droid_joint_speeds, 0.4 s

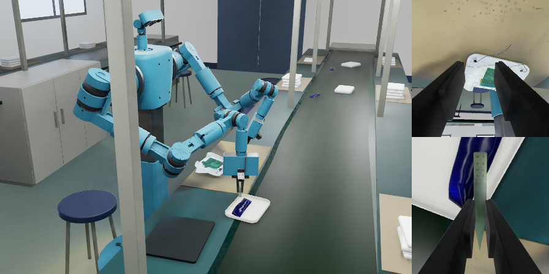R joints 151 -98 26 67 51 -103 -45, 486 -120 63, 0 0 -100, -95 -32 0, 10. L joints -128 -95 126 -89 -49 133 -71, 411 228 126, -41 -8 -91, 17 -99 0, 30. Camera 901 -1678 879, -32 88 -34, 94 34 0

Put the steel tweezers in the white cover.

[0.13, -0.04, 0.27, -0.65, -0.17, 0.16, 0.32, 0.90, 0.00, 0.00, 0.00, 0.00, 0.00, 0.00, 0.00, 0.59]
